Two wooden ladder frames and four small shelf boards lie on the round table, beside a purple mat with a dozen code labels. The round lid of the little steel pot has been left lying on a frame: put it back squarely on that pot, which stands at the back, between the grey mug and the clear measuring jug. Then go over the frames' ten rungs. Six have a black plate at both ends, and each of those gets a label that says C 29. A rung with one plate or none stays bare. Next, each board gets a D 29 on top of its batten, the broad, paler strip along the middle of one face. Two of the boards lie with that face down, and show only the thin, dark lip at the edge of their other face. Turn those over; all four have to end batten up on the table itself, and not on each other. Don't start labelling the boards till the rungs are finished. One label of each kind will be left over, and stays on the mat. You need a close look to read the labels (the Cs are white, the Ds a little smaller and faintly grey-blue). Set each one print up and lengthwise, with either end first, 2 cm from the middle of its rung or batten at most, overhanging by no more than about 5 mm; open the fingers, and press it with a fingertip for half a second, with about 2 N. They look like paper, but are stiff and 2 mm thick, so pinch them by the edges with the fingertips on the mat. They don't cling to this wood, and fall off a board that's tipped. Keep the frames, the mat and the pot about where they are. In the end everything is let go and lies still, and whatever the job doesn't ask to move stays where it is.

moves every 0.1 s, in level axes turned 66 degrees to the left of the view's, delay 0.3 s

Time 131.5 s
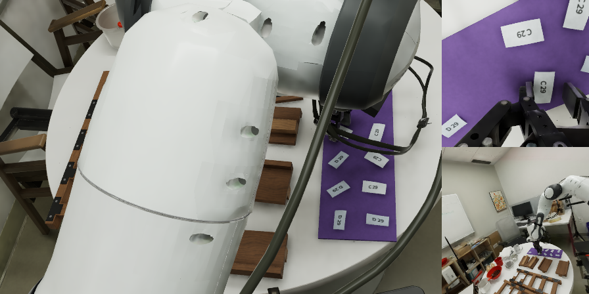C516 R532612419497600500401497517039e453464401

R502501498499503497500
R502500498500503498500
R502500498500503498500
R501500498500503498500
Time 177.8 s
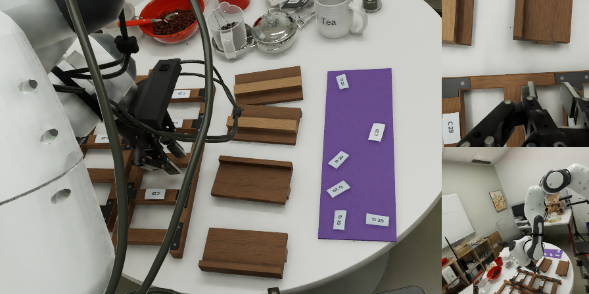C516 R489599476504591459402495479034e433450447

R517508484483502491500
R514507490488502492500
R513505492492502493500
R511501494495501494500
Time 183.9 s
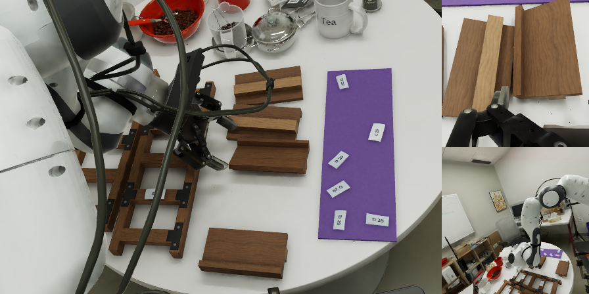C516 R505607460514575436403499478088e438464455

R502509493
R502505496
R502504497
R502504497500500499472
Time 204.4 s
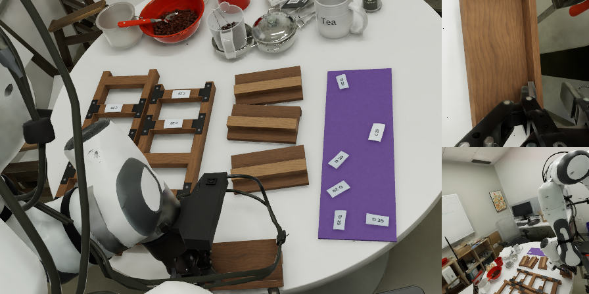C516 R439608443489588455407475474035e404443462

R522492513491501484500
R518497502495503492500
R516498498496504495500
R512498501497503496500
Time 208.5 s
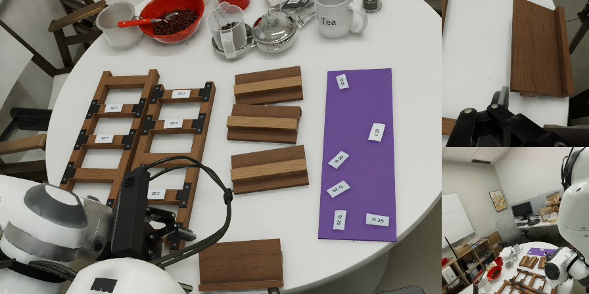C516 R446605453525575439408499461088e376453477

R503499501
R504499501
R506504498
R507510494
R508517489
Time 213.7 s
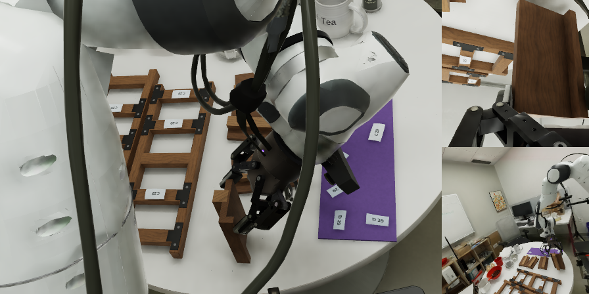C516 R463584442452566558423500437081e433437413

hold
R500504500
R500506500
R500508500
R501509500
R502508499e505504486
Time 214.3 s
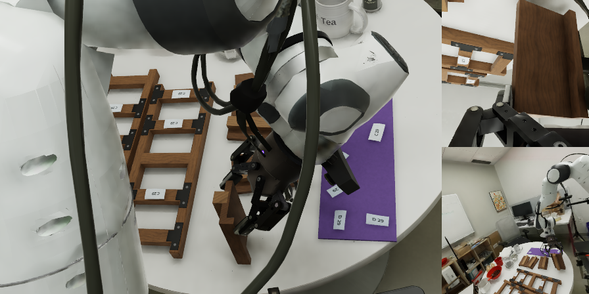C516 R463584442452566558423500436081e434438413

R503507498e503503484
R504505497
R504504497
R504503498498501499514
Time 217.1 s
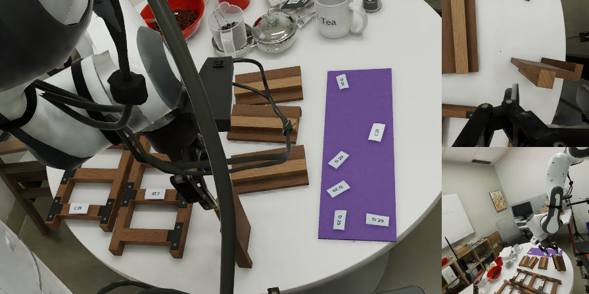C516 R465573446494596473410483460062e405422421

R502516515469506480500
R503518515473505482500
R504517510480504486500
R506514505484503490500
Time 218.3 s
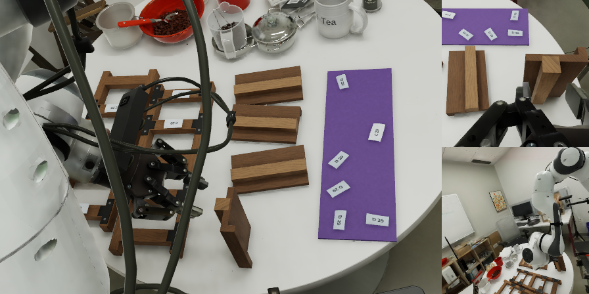C516 R464580451519567429404500473046e421435440

hold
hold
hold
hold
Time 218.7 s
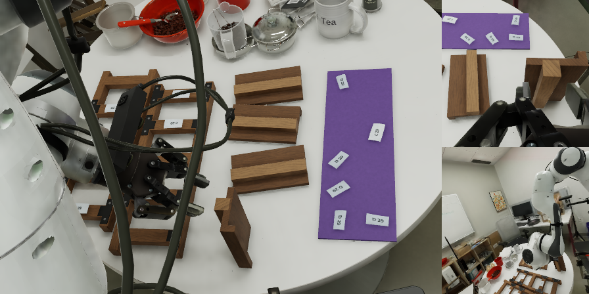C516 R465579451521565427404500473046e421435440

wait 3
R499504496
R498508492
R498513487500501500500
R498517484
R499516485
R499514487
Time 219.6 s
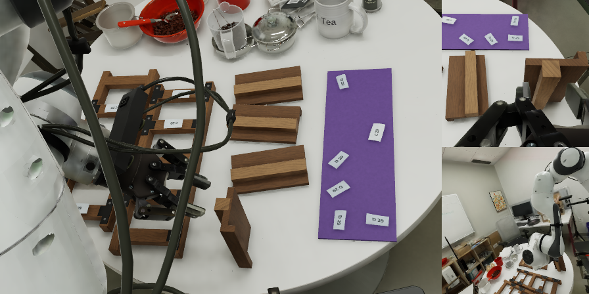C516 R464580450520565427404500474046e421436441

R498510492
R499506495
R499504497503499500500
R499503498503499500500
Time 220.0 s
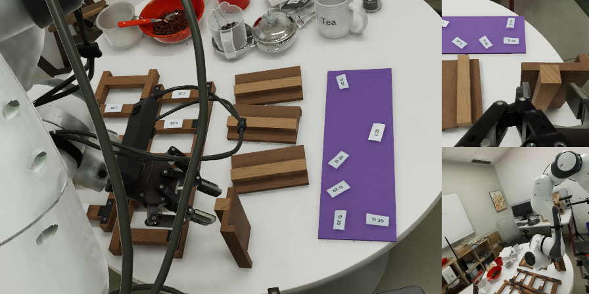C516 R464583446519564425403499475046e423438442

R499503498503499500460
R499503498503499500460
R499502497502499500461
R499500497502499500471
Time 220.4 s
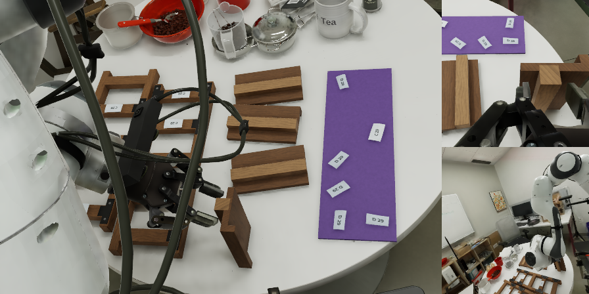C516 R464584446519564425403499475043e424438442

R500498498501499500481
R500498499501500500482
R500493499501500500482
R500487499
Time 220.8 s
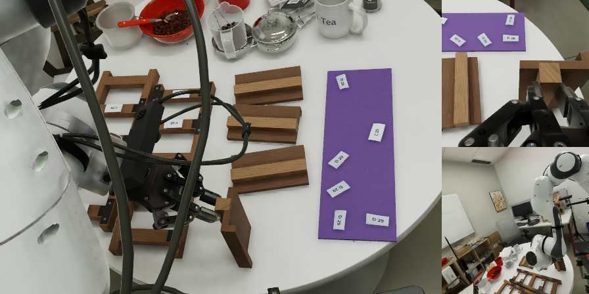C516 R464585445519565426403500475022e424438441

R500484499503500501490
R501481498506500503490
R502481496513500506490
R502481493519501509490
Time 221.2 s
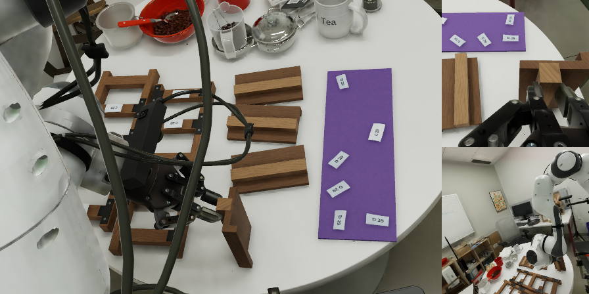C516 R464584445519566427403500475022e423436439

R502483488527502512490
R502484485532502514490
R504490482538502515490
R505495480541502516490
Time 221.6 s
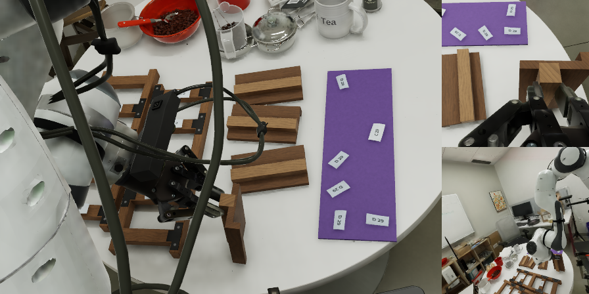C516 R466583444514579440403499477022e418431432

R507505479544502516490
R509514479546502516490
R510525482548501516490e535516449
R511534485551501517490e552531429
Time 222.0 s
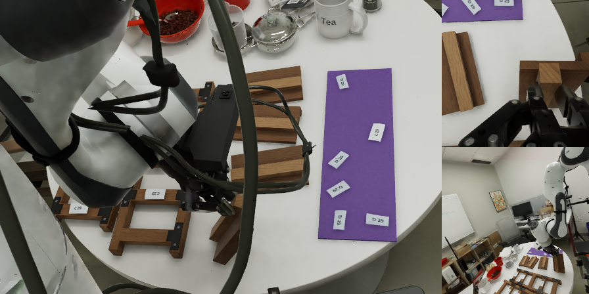C516 R466583439499596471402493479022e413425420

R512543488553501517490e564547411
R515551492556502517490e571565393
R519552498554503516490e569575389
R523550506550503514490e561583394
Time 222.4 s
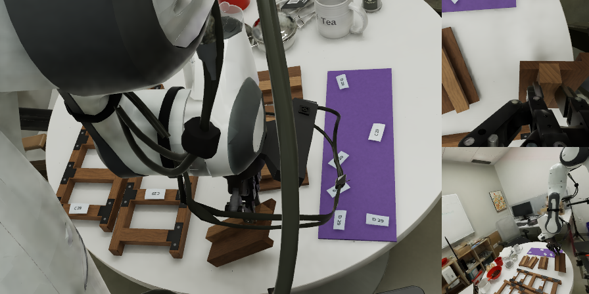C516 R466587432485599503403486480022e416427409

R525541515540503509490
R523530523530502506490
R519515528520500503490
R516503528513498502490
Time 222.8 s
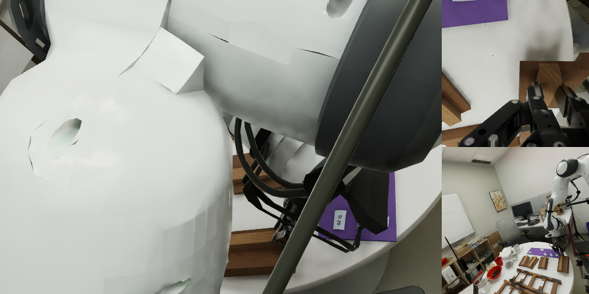C516 R466601422472584546405481477022e430440385

R513496524509498501490
R511493521508498501490
R508494518507498501490
R507494516507499501490
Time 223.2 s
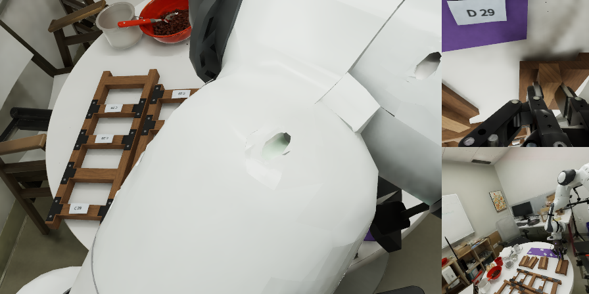C516 R469607425471578555405482476022e435451374

R506496514506499501490
R504499510504499501490
R501501505
R500502502
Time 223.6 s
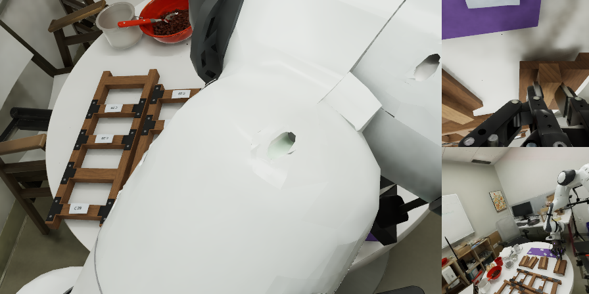C516 R471605428470576558405482475022e436452374

R499501499
R498501498
R498500497
R498500497
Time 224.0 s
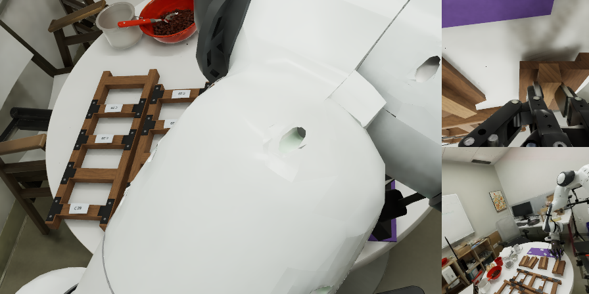C516 R471605430469574560405482473022e437453374

R498500497
R499500497
R499499498
R499499498
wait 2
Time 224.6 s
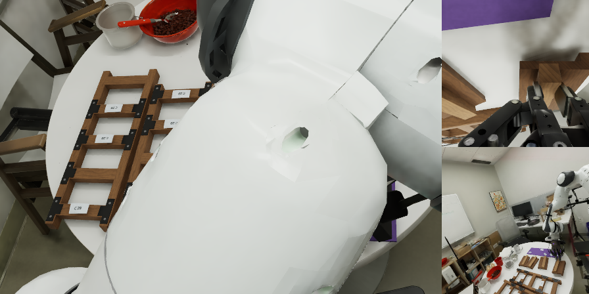C516 R471605430469574560405482474022e437453374

R499502499
R499505499
R499507499
R499509500
R500509501
R500508502
R501508502
R502507502
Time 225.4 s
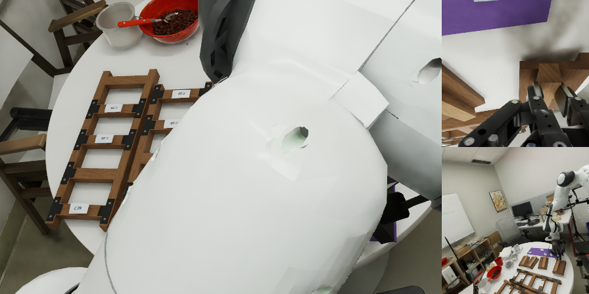C516 R471606429469574560405482474022e437453374

R502507502500499499518
R502506502500499499518
R503506502499500499518
R503505501499500499510
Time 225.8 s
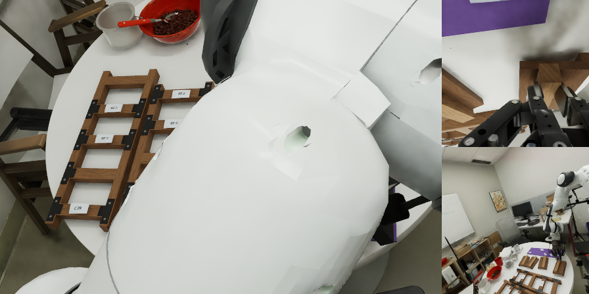C516 R470606429469574560405482474022e437454374

R502500500
R501495499
R500487498
R500479498
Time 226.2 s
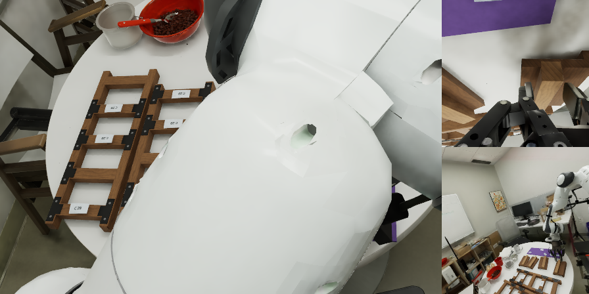C516 R471607430469574560405482473040e438454374

R508470482497500499500
R516462467495500498500
R526465445490501496500
R533471427485501495500
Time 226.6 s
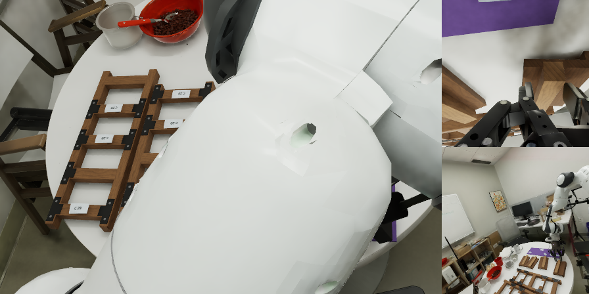C516 R472607429470575559405483473040e437454374

R533484420479501493500
R531494422475502492500
R524505439472502490500
R519512456470503489500
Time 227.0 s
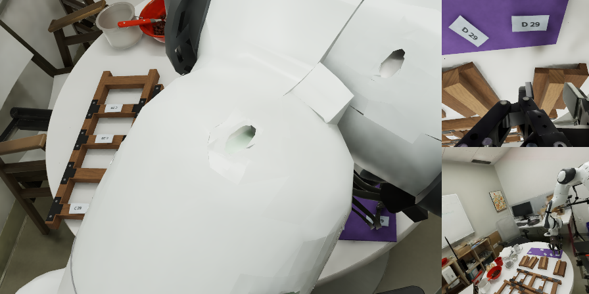C516 R482601415476582552404488475040e434448376

R511516475470503489500
R503516487472503489500
R497513494476503490500
R495511496480503491500
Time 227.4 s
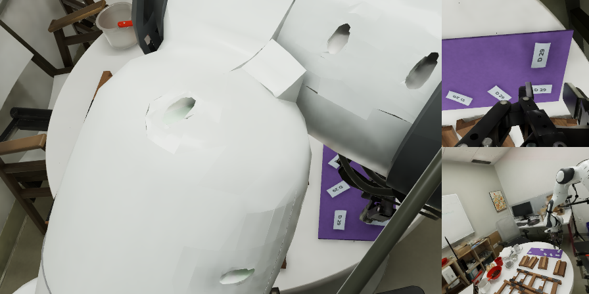C516 R491604394487595529403493478040e434446381

R494509496486503493500
R494510495491503496500
R495509496496504498500
R495507495498504499500
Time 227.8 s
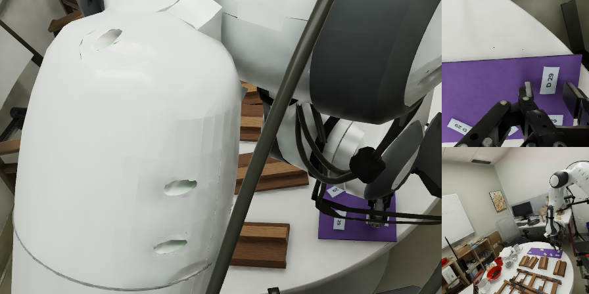C516 R493610392498600503402498479040e441447394

R496505496499504499500
R497503497500503499500
R498502499500503499500
R498502500500503499500
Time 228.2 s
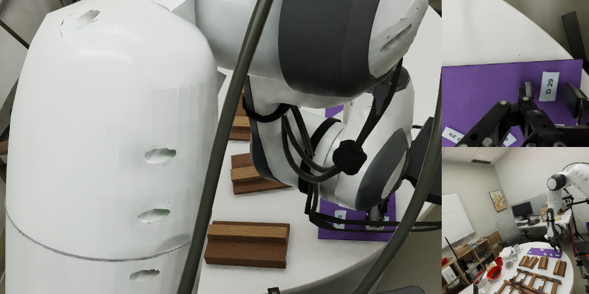C516 R493613391499600500402499479040e443448398

R498502500500503500500
R498501500500503500500
R498501500500503500500
R499500500500503500500
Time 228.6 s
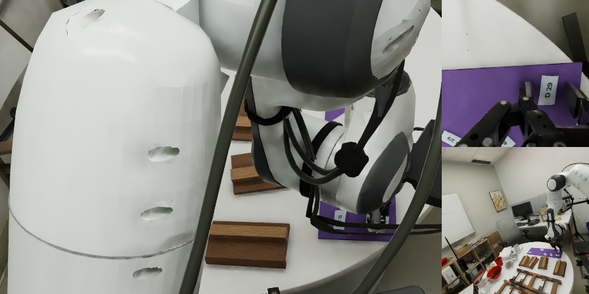C516 R493613390500600500402499479040e443449398

R499500500500503500500
hold
hold
hold
hold
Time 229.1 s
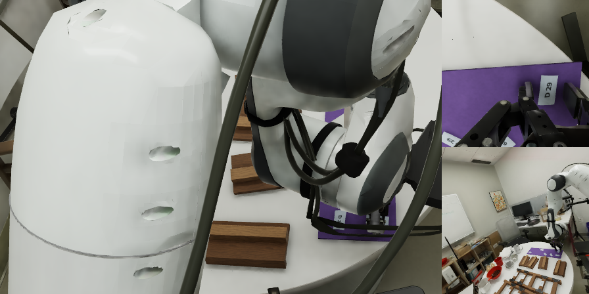C516 R492613391499600499402499481040e443449398

hold
hold
hold
R499501501500500499468
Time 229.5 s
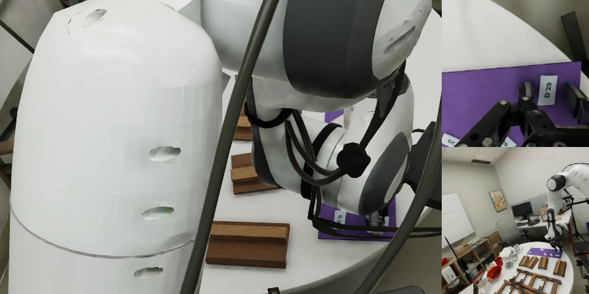C516 R492613390499600499402499482040e443449398

R499501502500500499468
R499501502500500500471
R498501502501500500481
R497501502501500501491
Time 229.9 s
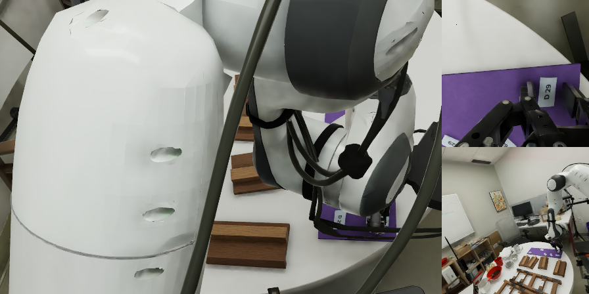C516 R493614390500600499402500482027e443449398

R498500502501500501491
R497492502500500501491
R497484502
R494463509
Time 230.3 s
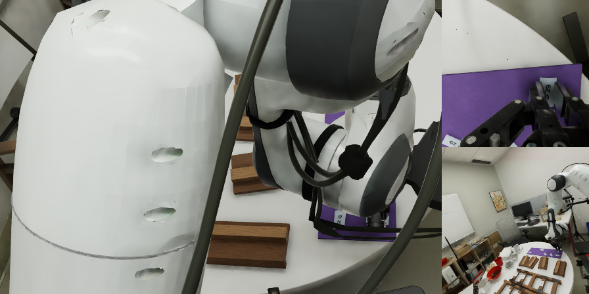C516 R493614390500600499402500482018e443449398

R490443517500499502490
R479440539499499505490
R468443559498498507490
R458460577497498509490
R453476585497497510490
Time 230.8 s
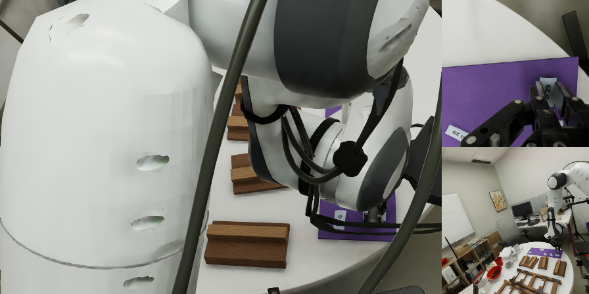C516 R492607393499600500402499482018e439444401

R453487581497497510490
R457493573497497510490
R465496558497497508490
R473497546497498506490
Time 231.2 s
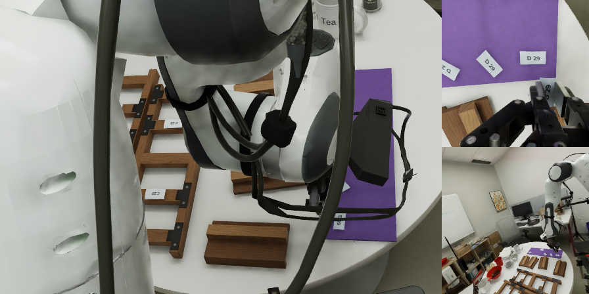C516 R481599418490599498403490478018e432436412

R481500532498498503490
R486503524499498502490
R490505516
R493508512
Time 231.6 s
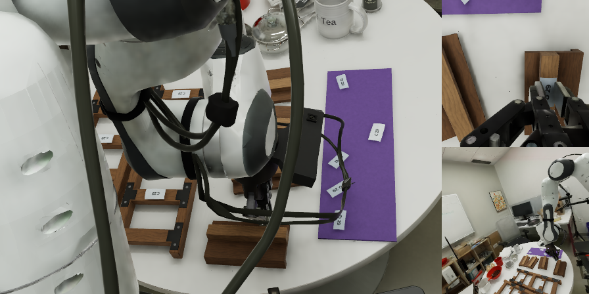C516 R471600435484599496405483475018e430436420

R497508509500499500490
R499507508
R501506507
R502505507
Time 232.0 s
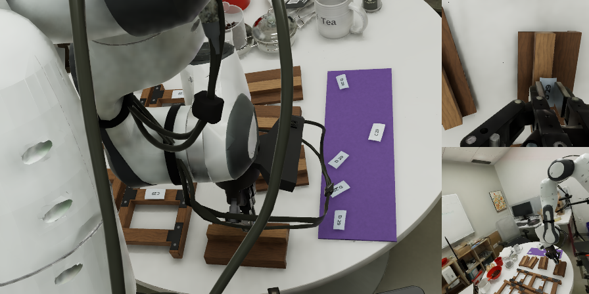C516 R468602438482598495405481474018e431436422

R503503506
R504502506
R505502506
R505502506
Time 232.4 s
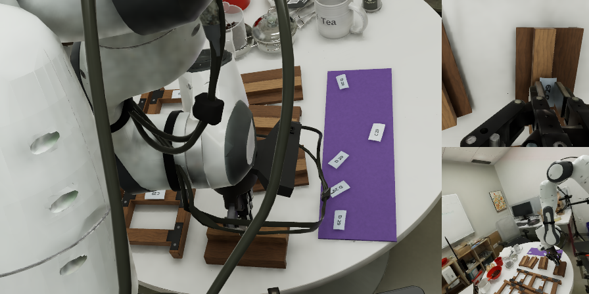C516 R467604439482598496405481473018e432438423

R505501505
R505501505
R506500505
R506500504
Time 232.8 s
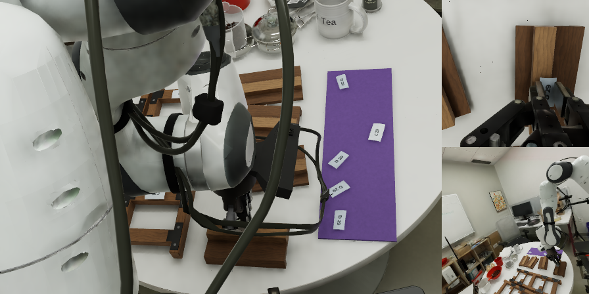C516 R466605439482598496405481473018e433438423

R506500504
R505500504
R504500502
R503500500
R502500498
R501500497
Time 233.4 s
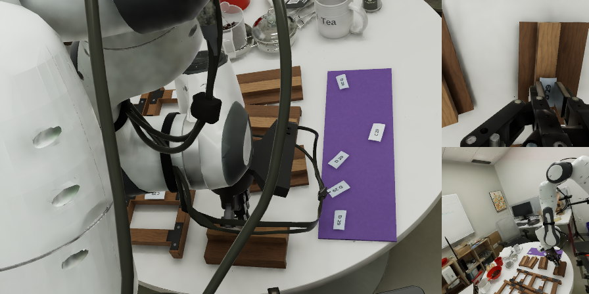C516 R468605441483598496405482473018e433438424

R500500497
hold
hold
hold
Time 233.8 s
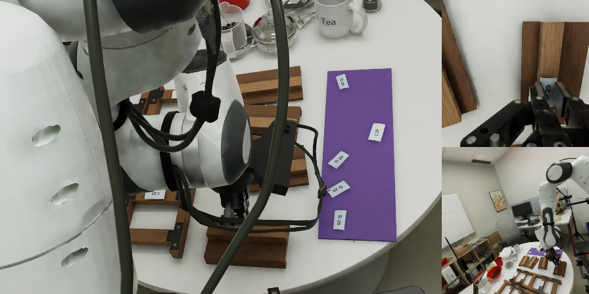C516 R468605441483598495405482474018e433439424

hold
R497501499
R496502497
R496502497
R497502498
R497501498500499500516
R498501499500499500516
R498500499500500500516
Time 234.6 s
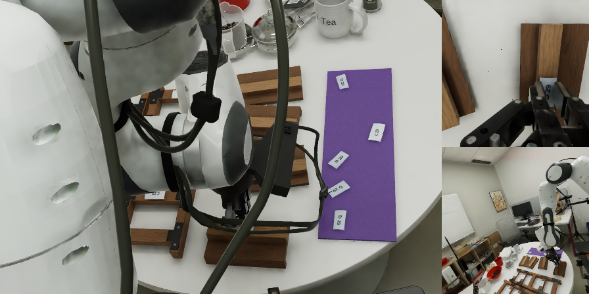C516 R468606440483598495405482474018e433439424

R498500499500500500507
hold
hold
hold
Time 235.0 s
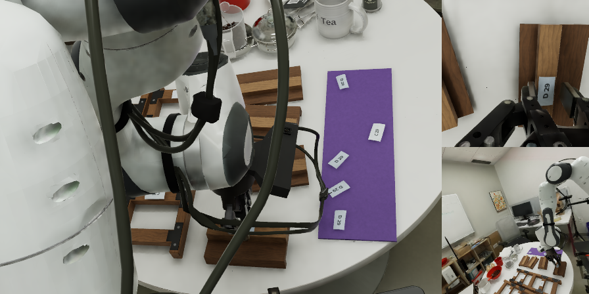C516 R467606440482598495405482473034e433439424

hold
hold
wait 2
R501499500
R501498500
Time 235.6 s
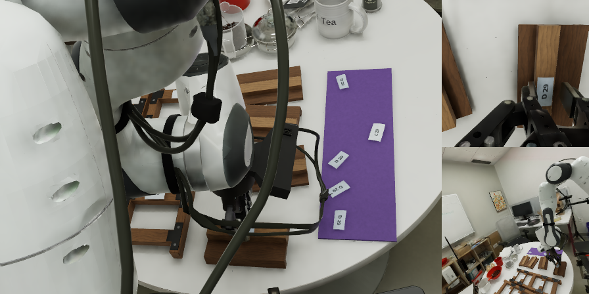C516 R467606440482598495405482473033e433439424

R502496501
R503494501
R510495504
R516496506
R519497507
R518499507
R512501505
R507502504
R503503503
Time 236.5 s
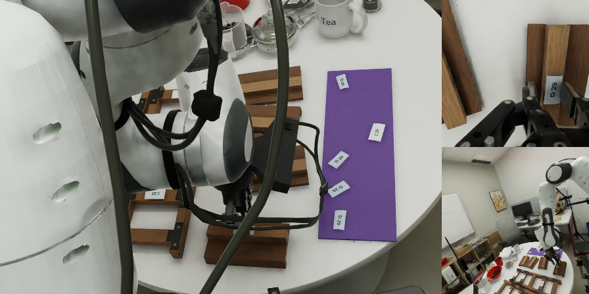C516 R471605441484599495405484473033e433439424

R501504502
R501504502
R502504502
R501504502
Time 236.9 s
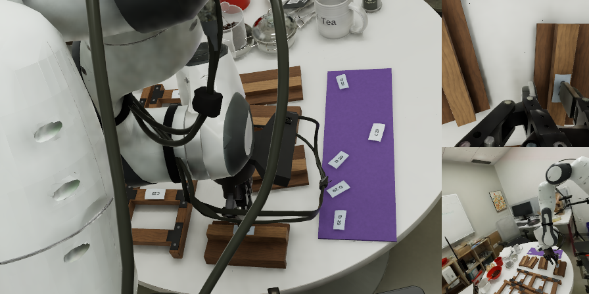C516 R472605442485599495405484473033e434439424

R500504501
R499504501
R499503500
R500503500
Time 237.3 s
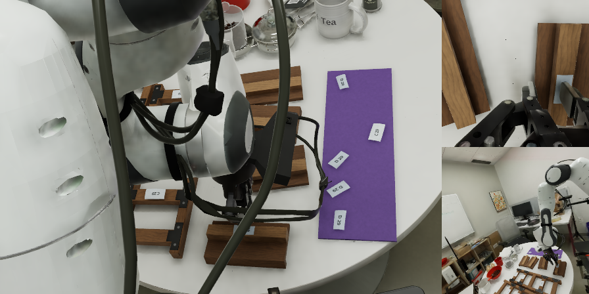C516 R472606442483598495405482473033e435440425

R500504501
R500505501
R500506501
R501505501
